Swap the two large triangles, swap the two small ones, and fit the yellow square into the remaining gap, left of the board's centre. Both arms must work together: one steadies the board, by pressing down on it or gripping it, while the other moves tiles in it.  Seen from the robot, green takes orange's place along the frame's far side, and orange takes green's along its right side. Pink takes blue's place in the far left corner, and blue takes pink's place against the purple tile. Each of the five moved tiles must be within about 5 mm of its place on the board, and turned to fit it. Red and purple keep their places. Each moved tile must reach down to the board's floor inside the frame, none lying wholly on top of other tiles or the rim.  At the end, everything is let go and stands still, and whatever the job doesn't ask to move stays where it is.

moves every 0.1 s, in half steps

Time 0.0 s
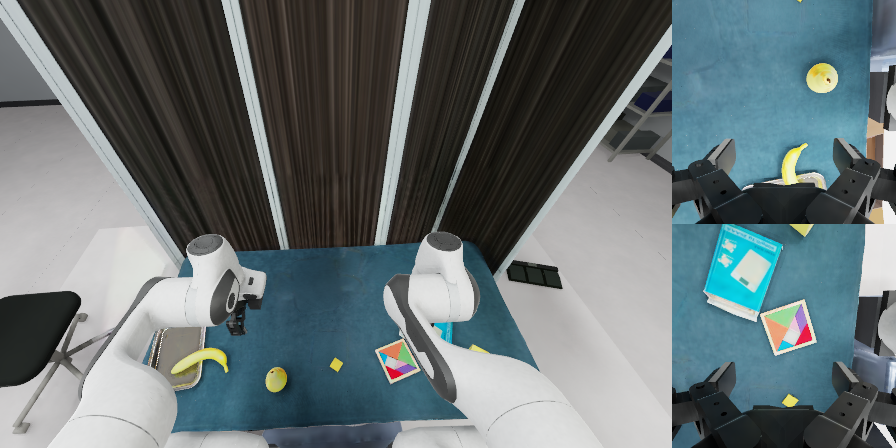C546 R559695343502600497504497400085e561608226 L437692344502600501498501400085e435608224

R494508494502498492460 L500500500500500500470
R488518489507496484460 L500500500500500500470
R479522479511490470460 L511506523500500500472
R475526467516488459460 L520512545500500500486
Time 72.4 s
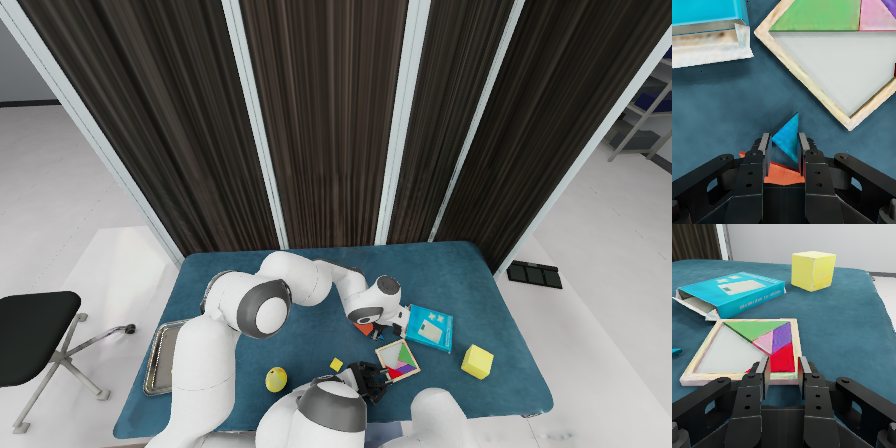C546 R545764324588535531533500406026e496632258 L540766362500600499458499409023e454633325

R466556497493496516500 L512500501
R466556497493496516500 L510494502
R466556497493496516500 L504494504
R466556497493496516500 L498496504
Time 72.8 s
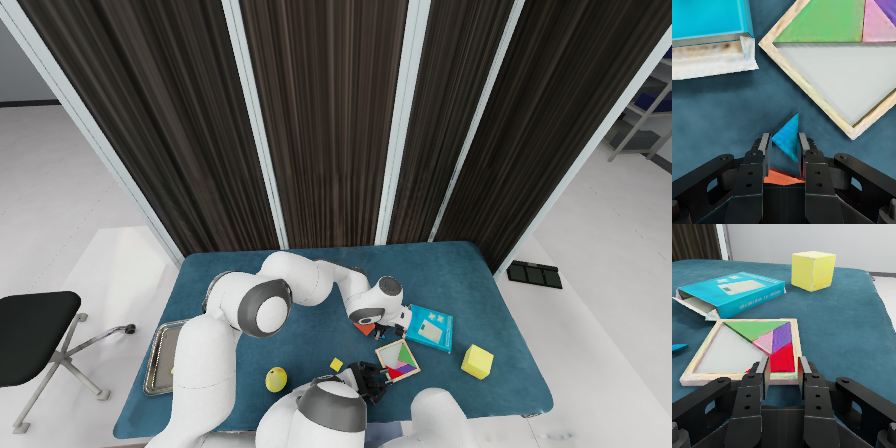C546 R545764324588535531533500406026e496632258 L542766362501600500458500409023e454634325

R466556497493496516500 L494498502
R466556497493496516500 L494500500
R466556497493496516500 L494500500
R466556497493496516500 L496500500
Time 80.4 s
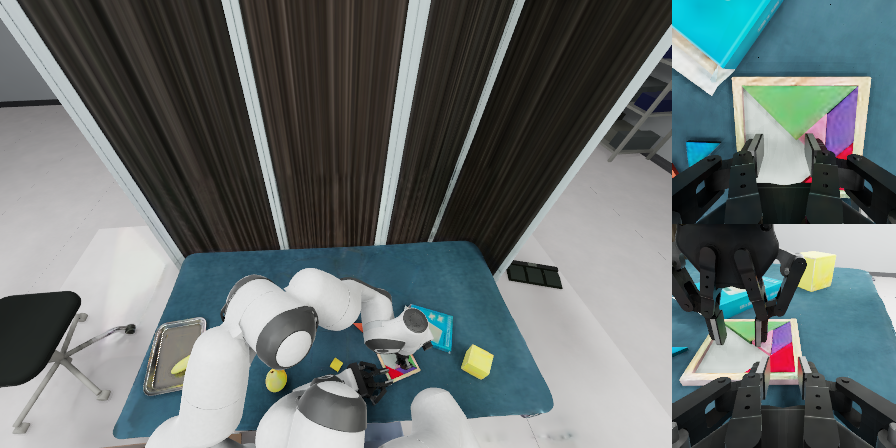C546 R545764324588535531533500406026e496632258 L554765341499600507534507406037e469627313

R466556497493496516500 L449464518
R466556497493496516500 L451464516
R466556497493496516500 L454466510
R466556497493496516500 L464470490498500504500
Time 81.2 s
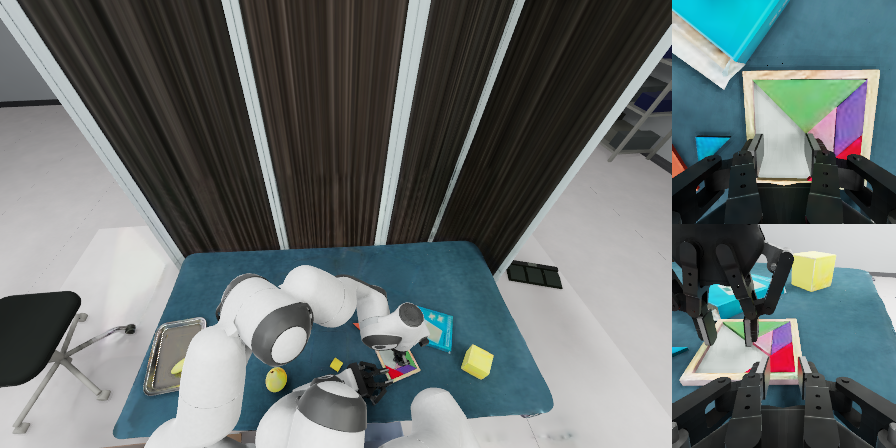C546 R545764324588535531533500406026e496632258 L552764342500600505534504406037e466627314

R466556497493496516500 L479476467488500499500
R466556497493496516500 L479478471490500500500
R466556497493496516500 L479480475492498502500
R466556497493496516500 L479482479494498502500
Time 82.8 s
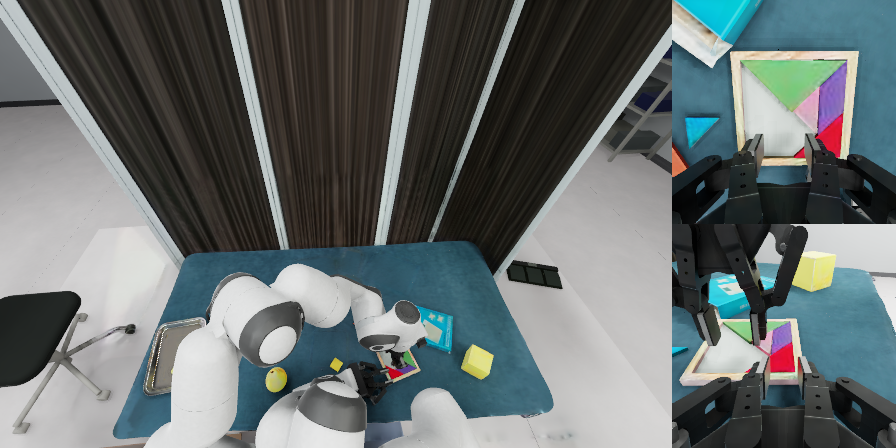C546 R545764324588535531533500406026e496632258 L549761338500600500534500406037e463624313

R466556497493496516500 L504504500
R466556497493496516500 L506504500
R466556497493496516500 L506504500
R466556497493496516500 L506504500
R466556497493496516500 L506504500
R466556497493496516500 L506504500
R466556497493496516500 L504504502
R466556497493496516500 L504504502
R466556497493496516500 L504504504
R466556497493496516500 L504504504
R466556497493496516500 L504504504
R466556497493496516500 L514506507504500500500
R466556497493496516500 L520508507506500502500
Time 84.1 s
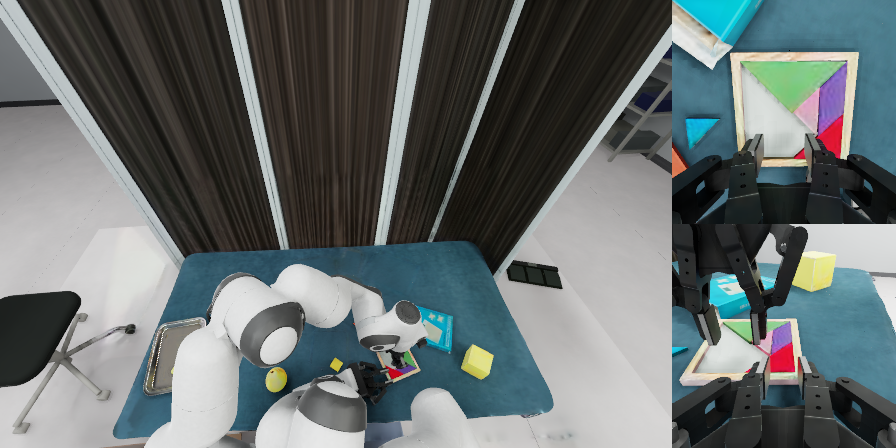C546 R545764324588535531533500406026e496632258 L549761339500600500534500406037e463624312

R466556497493496516500 L526510507508500502500
R466556497493496516500 L526512507510500502500
R466556497493496516500 L522512507510500502500
R466556497493496516500 L518512511510500502500
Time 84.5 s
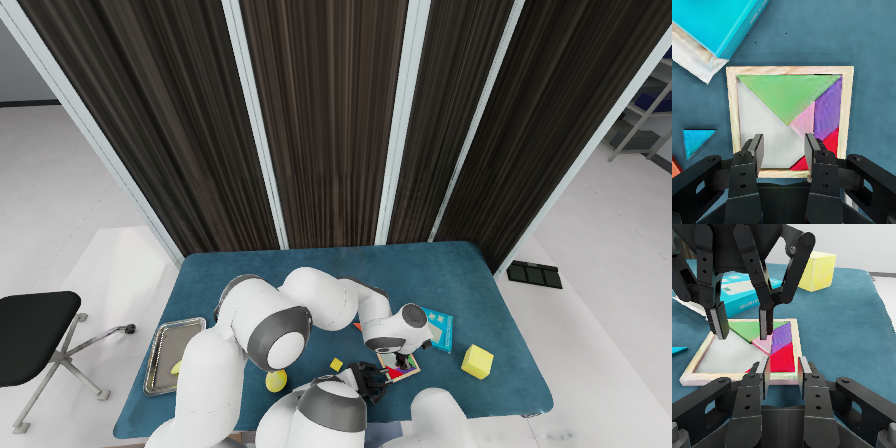C546 R545764324588535531533500406026e496632258 L553761338499600503534503406037e467625311

R466556497493496516500 L517512515510500504500
R466556497493496516500 L517512517512500505500
R466556497493496516500 L513510517510500502500
R466556497493496516500 L509508512508500500500
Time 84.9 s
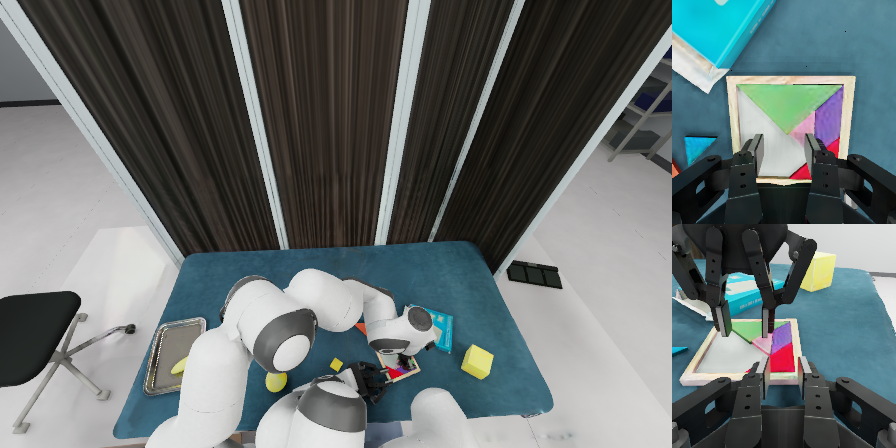C546 R545764324588535531533500406026e496632258 L555762339497600505534506406037e469626311

R466556497493496516500 L505508512506502500500
R466556497493496516500 L501506512506502500500
R466556497493496516500 L501506512506502500500
R466556497493496516500 L502506510506502500500
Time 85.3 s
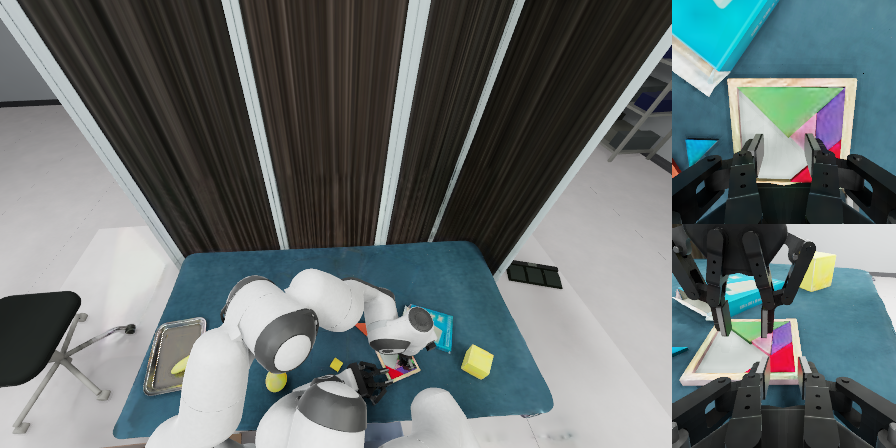C546 R545764324588535531533500406026e496632258 L555762339497600506534507406037e469626311

R466556497493496516500 L502504508
R466556497493496516500 L502504504
R466556497493496516500
R466556497493496516500
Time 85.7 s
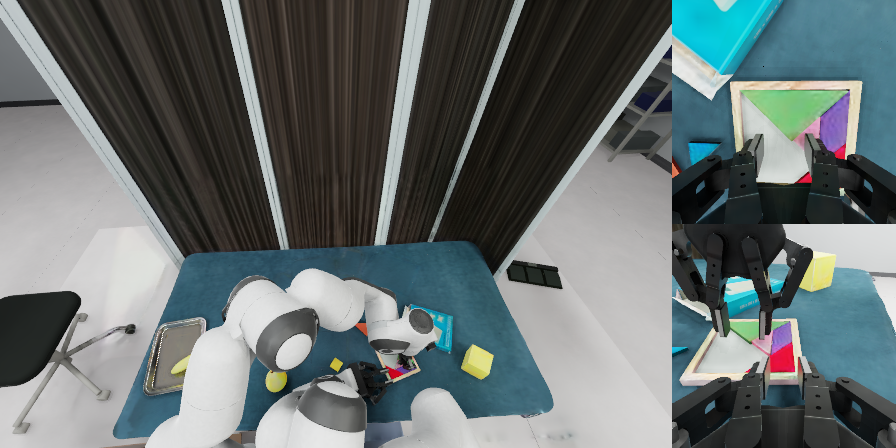C546 R545764324588535531533500406026e496632258 L555763340497600508534508406037e469627312

R466556497493496516500
R466556497493496516500
R466556497493496516500
R466556497493496516500 L498502500
R466556497493496516500 L498504500
R466556497493496516500 L498508500
R466556497493496516500 L498512500
R466556497493496516500 L498514500
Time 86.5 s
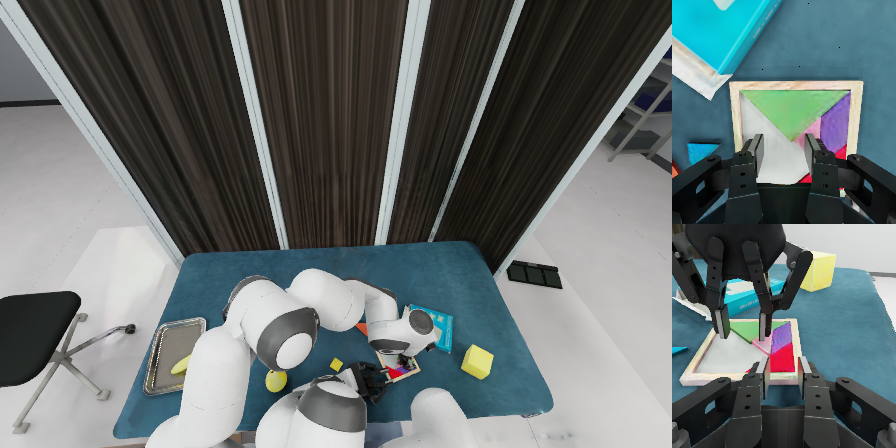C546 R545764324588535531533500406026e496632258 L555764340497600508533509406037e470627312

R466556497493496516500 L498516500
R466556497493496516500 L500512502
R466556497493496516500 L500508502
R466556497493496516500 L502506502
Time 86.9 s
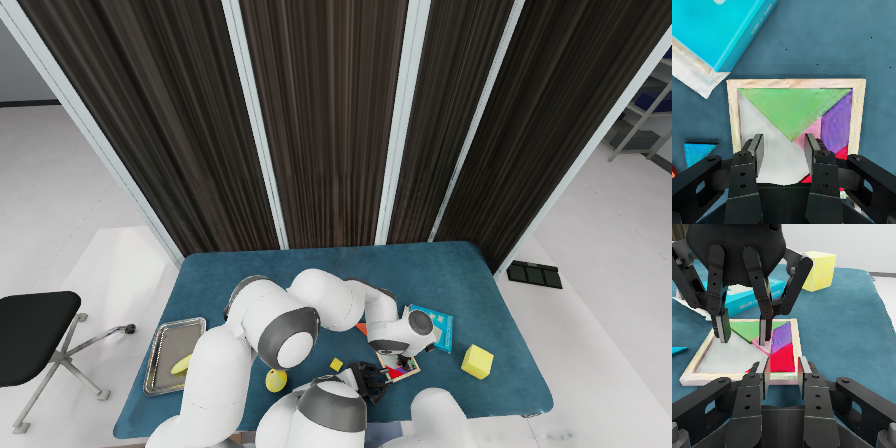C546 R545764324588535531533500406026e496632258 L555765340497600508534509406037e470628313

R466556497493496516500 L502506502
R466556497493496516500 L502506502
R466556497493496516500 L502506502
R466556497493496516500 L502506502
R466556497493496516500 L502506502
R466556497493496516500 L498506504
R466556497493496516500 L492506506
R466556497493496516500 L484506509
R466556497493496516500 L475506513
R466556497493496516500 L467506517
R466556497493496516500 L459506518
R466556497493496516500 L451506522
R466556497493496516500 L443504526
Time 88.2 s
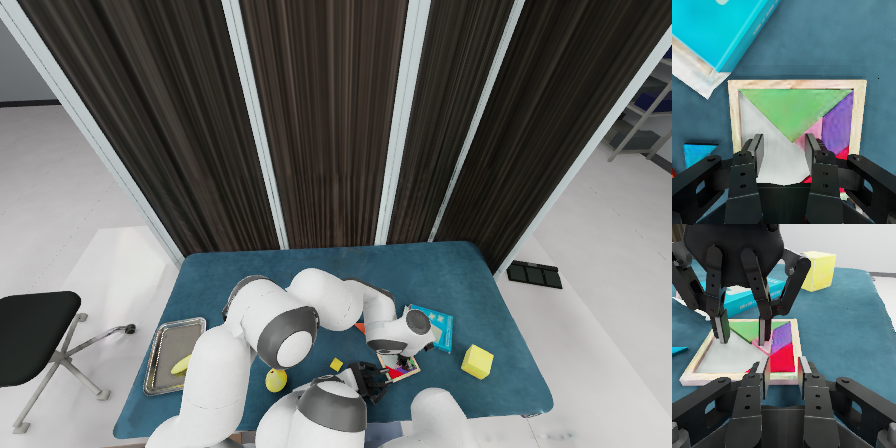C546 R545764324588535531533500406026e496632258 L555765340499600508534507406037e469628313

R466556497493496516500 L443504526
R466556497493496516500 L443504526
R466556497493496516500 L445506522502502506500
R466556497493496516500 L447506518502502506500
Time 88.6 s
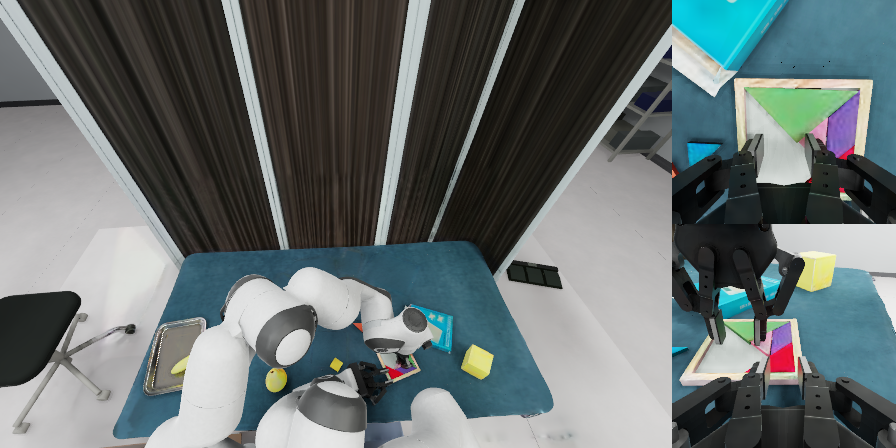C546 R545764324588535531533500406026e496632258 L554765342500600507535507407037e468628314

R466556497493496516500 L449484518502504506500
R466556497493496516500 L449464518502504506500
R466556497493496516500 L449466516502504506500
R466556497493496516500 L454468508502502506500
R466556497493496516500 L467470487496504504500
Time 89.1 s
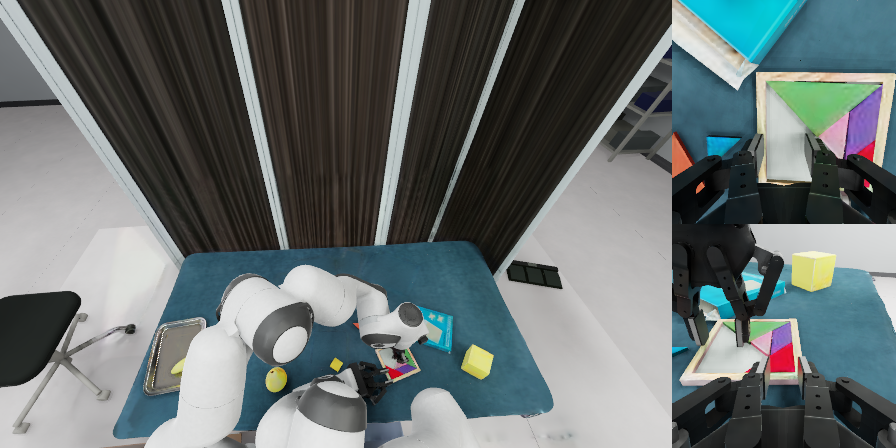C546 R545764324588535531533500406026e496632258 L551764346499600508536508407037e466627314

R466556497493496516500 L477472471494504504500
R466556497493496516500 L482474463490504502500
R466556497493496516500 L484474461488504501500
R466556497493496516500 L481474467490502502500
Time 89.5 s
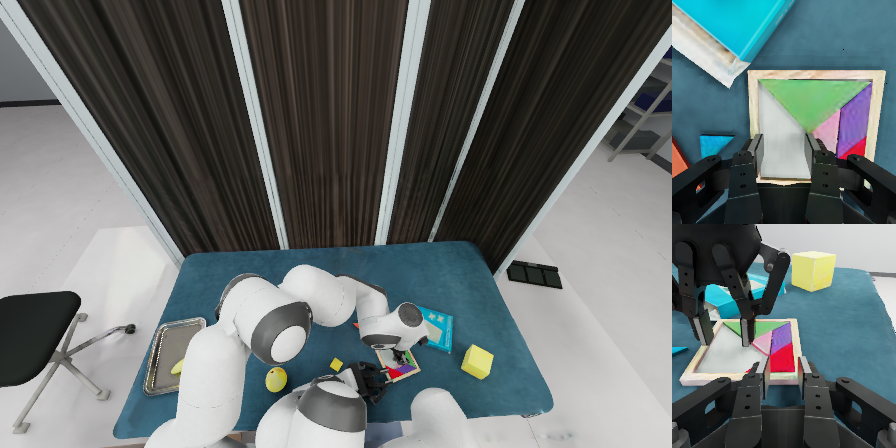C546 R545764324588535531533500406026e496632258 L552764343500600506535506406037e466627314

R466556497493496516500 L481476467490502502500
R466556497493496516500 L482478465488502501500
R466556497493496516500 L482480465488502499500
R466556497493496516500 L481480469490502502500
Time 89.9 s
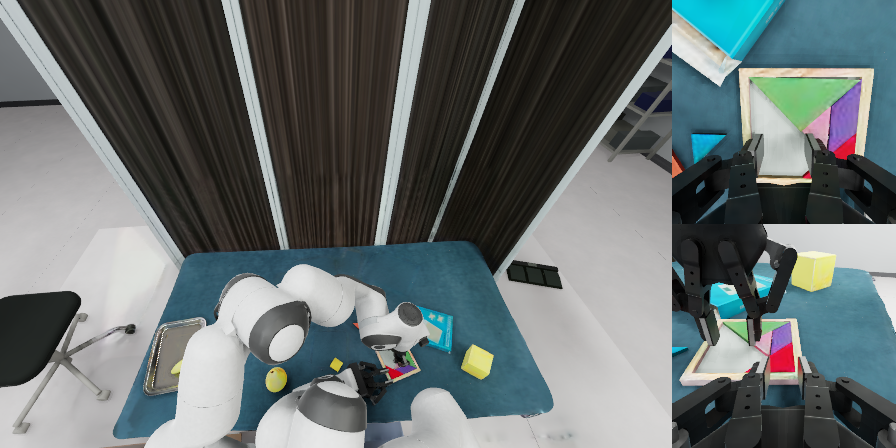C546 R545764324588535531533500406026e496632258 L552764341501600503535503406037e465627314

R466556497493496516500 L481480475492502502500
R466556497493496516500 L483480477492502502500
R466556497493496516500 L483480477492502502500
R466556497493496516500 L483480479492502502500
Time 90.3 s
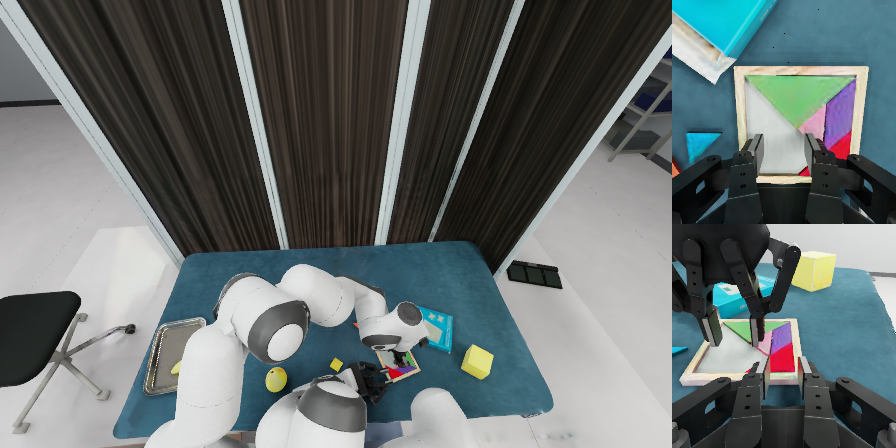C546 R545764324588535531533500406026e496632258 L552763340501600501535501406037e465626314

R466556497493496516500 L483482483
R466556497493496516500 L482484489
R466556497493496516500 L486486495
R466556497493496516500 L492490498
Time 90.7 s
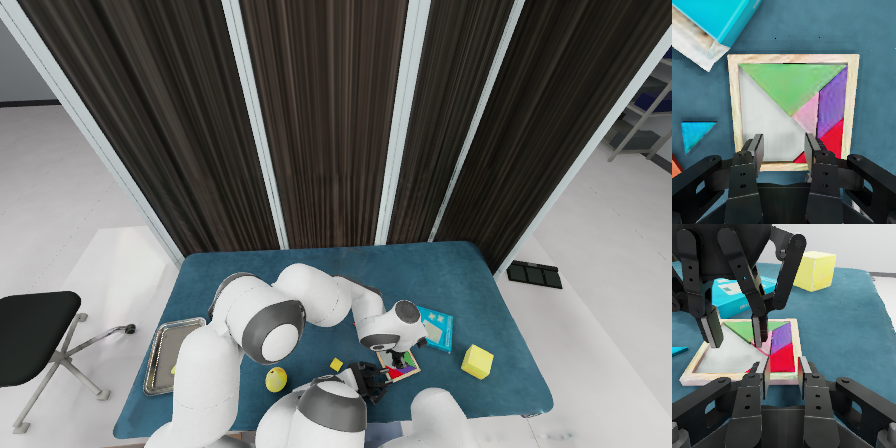C546 R545764324588535531533500406026e496632258 L549762338500600499534499406037e463625314

R466556497493496516500 L498494500
R466556497493496516500
R466556497493496516500 L504502500
R466556497493496516500 L504504500
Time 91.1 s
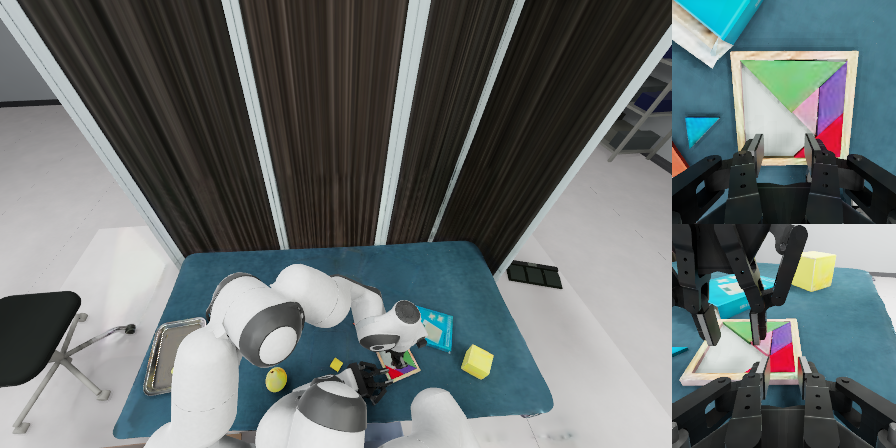C546 R545764324588535531533500406026e496632258 L549761338500600500534500406037e463624313

R466556497493496516500 L504506500
R466556497493496516500 L504506500
R466556497493496516500 L504506500
R466556497493496516500 L504506500
R466556497493496516500 L504506500
R466556497493496516500 L504506500
R466556497493496516500 L504506500
R466556497493496516500 L504506500
R466556497493496516500 L504506500
R466556497493496516500 L504504500
R466556497493496516500 L504504502
R466556497493496516500 L504502502
R466556497493496516500 L504502504
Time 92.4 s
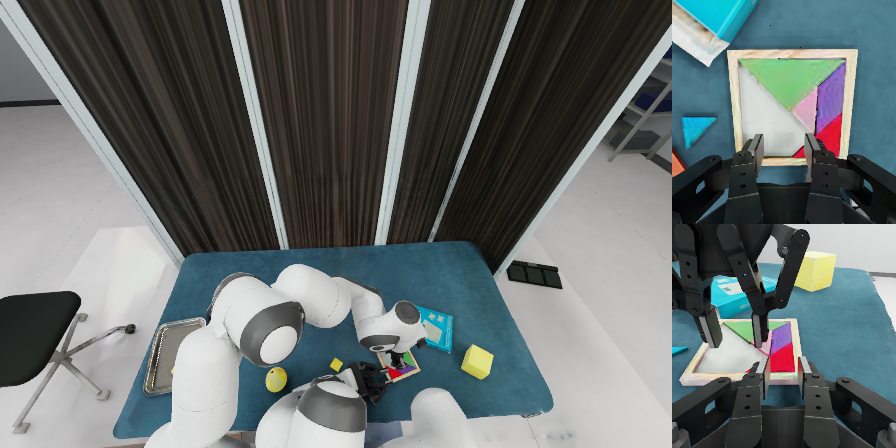C546 R545764324588535531533500406026e496632258 L549761338499600499534499406037e463624313

R466556497493496516500 L506500504
R466556497493496516500 L506500504
R466556497493496516500 L506500504
R466556497493496516500
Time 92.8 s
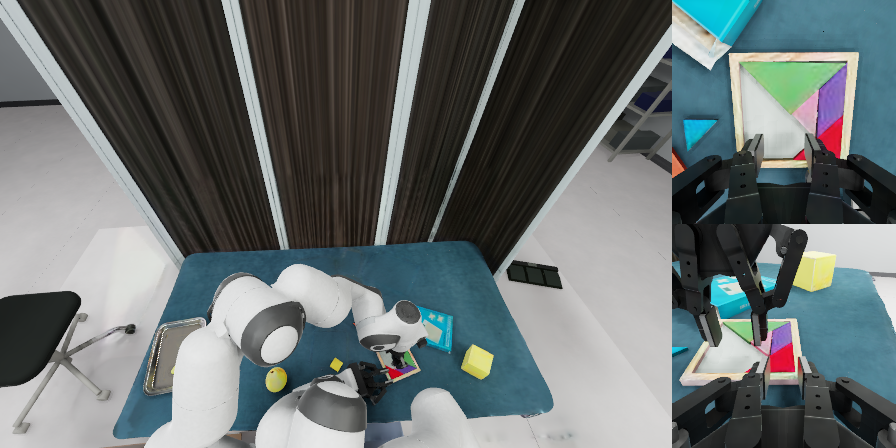C546 R545764324588535531533500406026e496632258 L549761338500600499534499406037e463624313

R466556497493496516500
R466556497493496516500
R466556497493496516500
R466556497493496516500
R466556497493496516500
R466556497493496516500 L508502502506500500500
R466556497493496516500 L514504505508500502500
R466556497493496516500 L520504507510500502500
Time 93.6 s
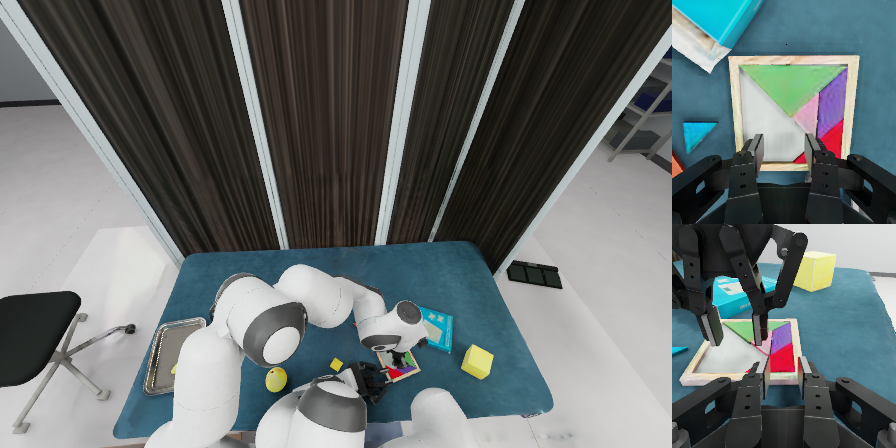C546 R545764324588535531533500406026e496632258 L550762339500600500534500406037e464625313

R466556497493496516500 L522506509512500503500
R466556497493496516500 L518506511512500503500
R466556497493496516500 L513506513512500503500
R466556497493496516500 L513508515510500504500
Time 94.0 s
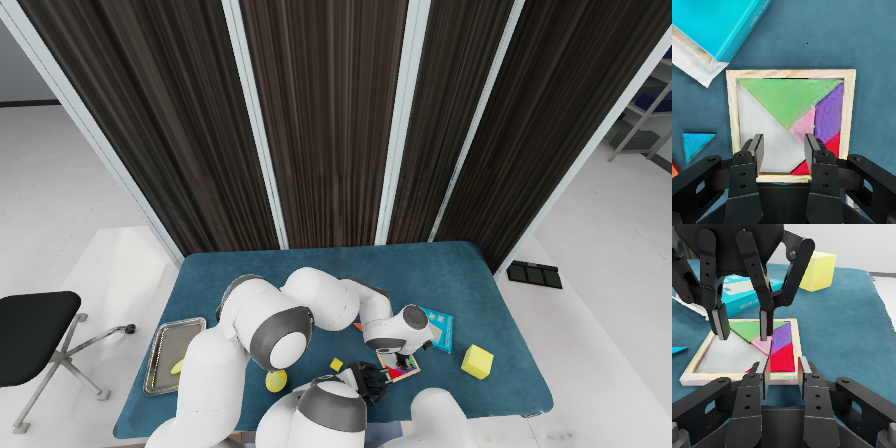C546 R545764324588535531533500406026e496632258 L553762339499600504534504406037e467625312

R466556497493496516500 L513506515510500504500
R466556497493496516500 L509506512510500504500
R466556497493496516500 L506504510508500502500
R466556497493496516500 L500502510506500502500
